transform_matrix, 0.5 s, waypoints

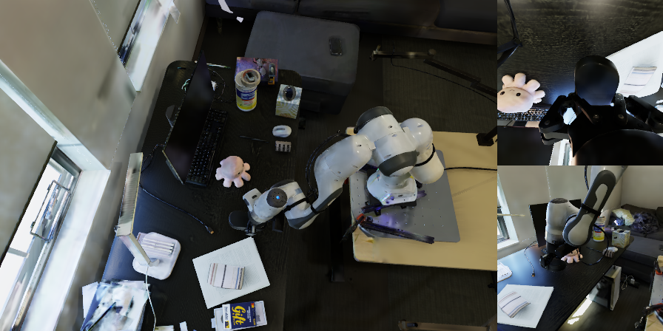R 607 223 127, 30 -2 -95, 6 100 0, 67. Camera 558 627 1514, 4 -44 -90, -100 -6 -1
matrix: -0.951 0.058 0.304 0.607 0.056 0.998 -0.016 0.223 -0.304 0.001 -0.953 0.127; gripper: 0.067

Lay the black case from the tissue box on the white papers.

matrix: -0.939 0.052 0.339 0.653 0.048 0.999 -0.020 0.343 -0.339 -0.003 -0.941 0.071; gripper: 0.050
